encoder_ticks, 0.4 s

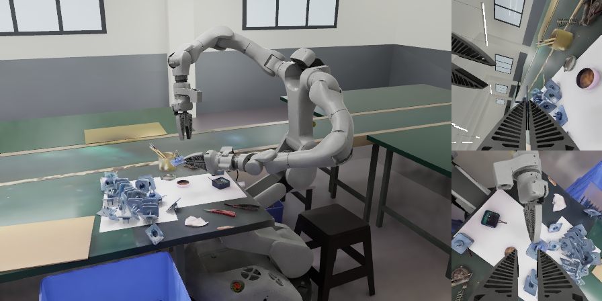R joints 42 -28 -129 -86 44 -1 65, 542 -47 268, 2 22 -98, 79 60 15, 38. L joints 66 65 56 -120 24 4 10, 556 -3 172, 70 -70 -13, -27 -9 -96, 2. Camera 965 1620 827, -32 -88 -34, -94 35 0
2520,1735,576,1068,2545,2034,2787,38,2800,2784,2687,687,2316,2098,2158,2

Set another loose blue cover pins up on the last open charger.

2525,1737,568,1064,2550,2035,2781,38,2809,2808,2687,681,2451,2079,2187,0
